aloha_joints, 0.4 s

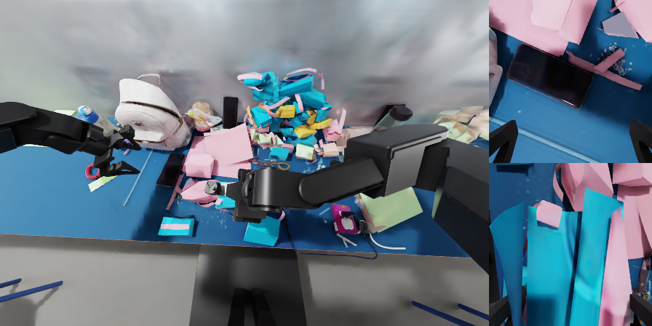R joints -55 20 101 -126 -37 -23 79, 349 30 189, 22 30 -93, 98 -9 20, 76. L joints 64 -72 -90 85 50 -51 -25, 475 376 177, 12 -40 -91, -96 -29 0, 90. Torso joints 38. Base. Camera 218 26 602, 50 0 -87, 1 -100 0
[1.120, -1.256, -1.563, 1.489, 0.870, -0.887, -0.429, 0.90, -0.958, 0.346, 1.758, -2.199, -0.643, -0.395, 1.380, 0.76, 0.038, 0.000, 0.000, 0.000]

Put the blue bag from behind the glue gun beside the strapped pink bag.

[1.120, -1.256, -1.563, 1.489, 0.870, -0.887, -0.429, 0.92, -0.919, 0.247, 1.881, -2.113, -0.591, -0.479, 1.325, 0.74, 0.038, 0.000, 0.000, 0.000]
